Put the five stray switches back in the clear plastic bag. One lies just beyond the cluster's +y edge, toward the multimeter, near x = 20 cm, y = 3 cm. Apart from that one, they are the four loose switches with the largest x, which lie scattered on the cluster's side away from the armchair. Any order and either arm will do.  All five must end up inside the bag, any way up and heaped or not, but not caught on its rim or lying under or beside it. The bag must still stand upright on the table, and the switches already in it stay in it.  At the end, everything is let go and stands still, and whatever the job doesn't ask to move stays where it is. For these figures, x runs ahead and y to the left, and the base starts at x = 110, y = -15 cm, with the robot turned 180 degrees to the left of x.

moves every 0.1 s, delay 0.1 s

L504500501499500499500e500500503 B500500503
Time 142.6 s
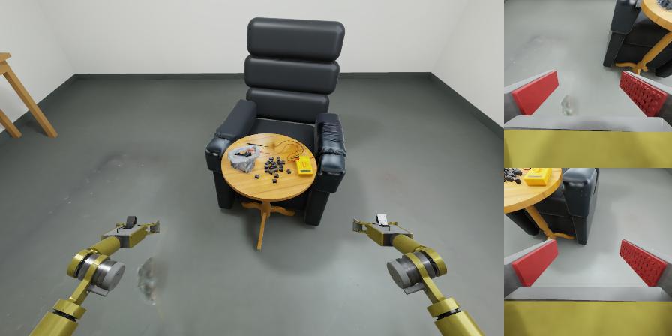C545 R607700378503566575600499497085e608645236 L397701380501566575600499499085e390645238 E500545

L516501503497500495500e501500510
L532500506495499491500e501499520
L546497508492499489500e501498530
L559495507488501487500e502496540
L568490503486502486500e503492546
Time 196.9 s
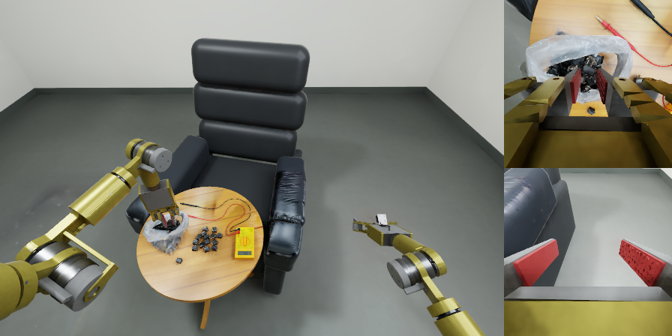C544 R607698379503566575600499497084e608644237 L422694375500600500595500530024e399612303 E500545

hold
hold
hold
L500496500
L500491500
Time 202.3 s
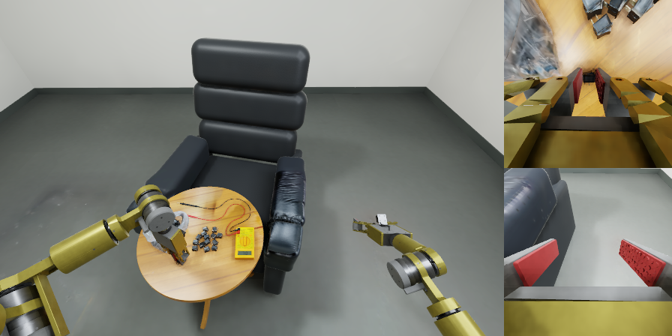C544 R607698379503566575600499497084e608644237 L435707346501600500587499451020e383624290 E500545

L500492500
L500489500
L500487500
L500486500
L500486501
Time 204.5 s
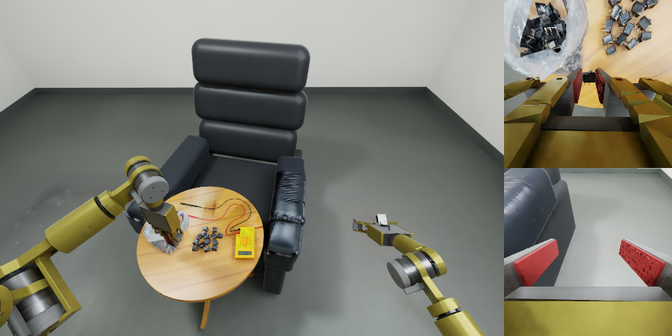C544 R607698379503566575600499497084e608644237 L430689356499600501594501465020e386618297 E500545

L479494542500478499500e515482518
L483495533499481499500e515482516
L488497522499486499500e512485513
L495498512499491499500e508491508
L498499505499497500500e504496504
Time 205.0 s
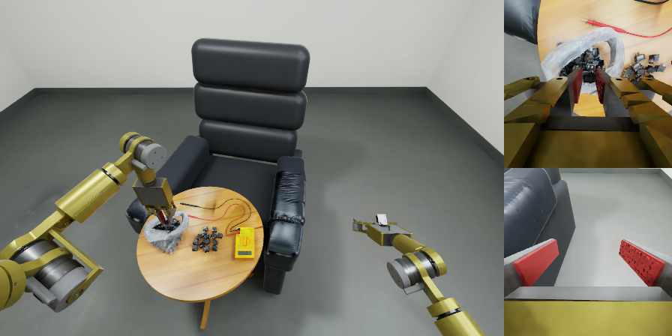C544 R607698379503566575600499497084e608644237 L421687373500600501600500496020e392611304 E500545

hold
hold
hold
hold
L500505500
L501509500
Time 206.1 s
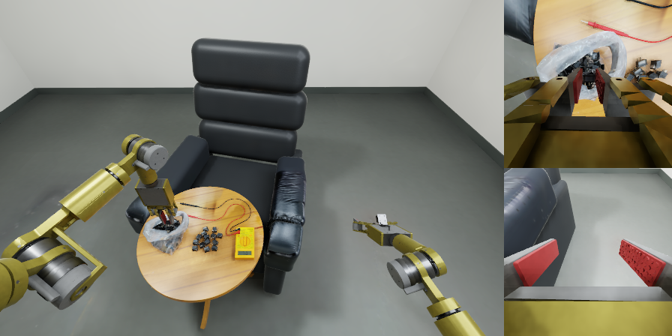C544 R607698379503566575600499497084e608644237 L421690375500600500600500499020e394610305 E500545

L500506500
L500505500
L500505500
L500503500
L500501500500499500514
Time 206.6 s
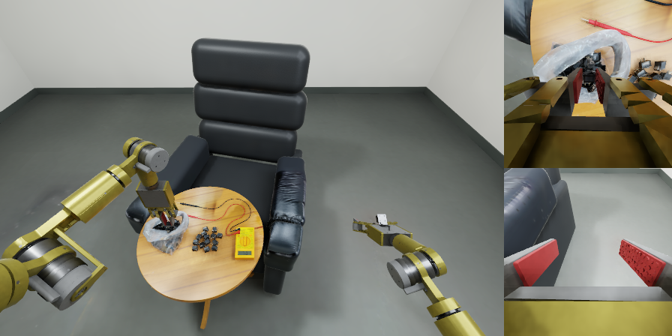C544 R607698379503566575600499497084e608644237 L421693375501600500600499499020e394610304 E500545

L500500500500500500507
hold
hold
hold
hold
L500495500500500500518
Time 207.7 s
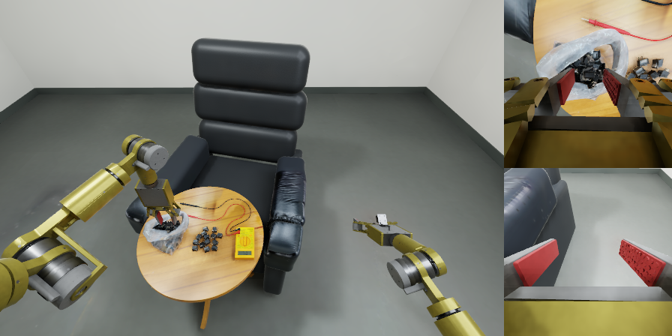C544 R607698379503566575600499497084e608644237 L421691374500600500600500499043e394610304 E500545

hold
L503496498e500502499
L509486491e500504497
L515475482e500507495
L517468476e500509493
L515468474e500509494
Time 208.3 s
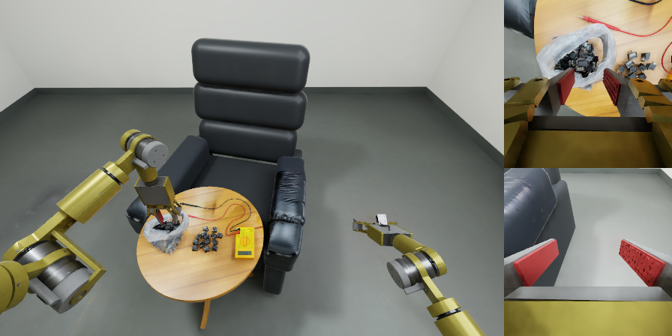C544 R607698379503566575600499497084e608644237 L424684371500600500600500499043e394611304 E500545

L511473476e500508494
L506483484e500505496
L502494494e500502498
hold
hold
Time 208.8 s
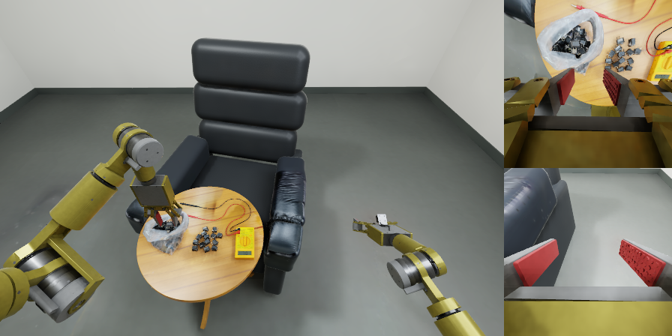C544 R607698379503566575600499497084e608644237 L429673361501600500600499499043e394614301 E500545

hold
hold
hold
hold
hold
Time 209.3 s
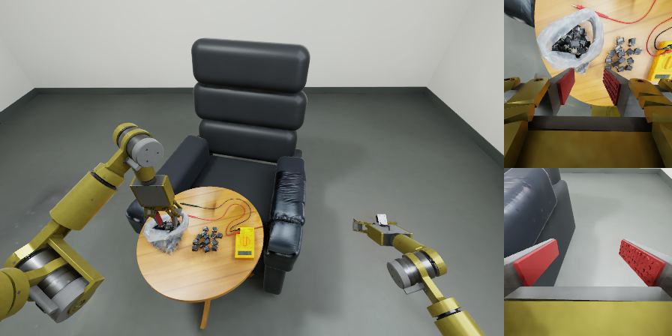C544 R607698379503566575600499497084e608644237 L429673361501600500600499499043e394614301 E500545

hold
hold
hold
hold
hold
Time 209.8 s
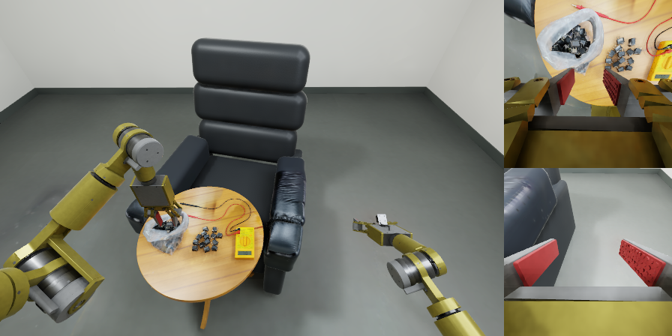C544 R607698379503566575600499497084e608644237 L429673361501600500600499499043e394614301 E500545

hold
hold
hold
hold
hold
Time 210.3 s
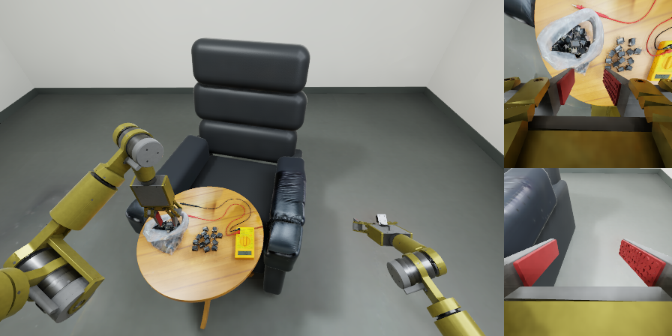C544 R607698379503566575600499497084e608644237 L429673361501600500600499499043e394614301 E500545

done
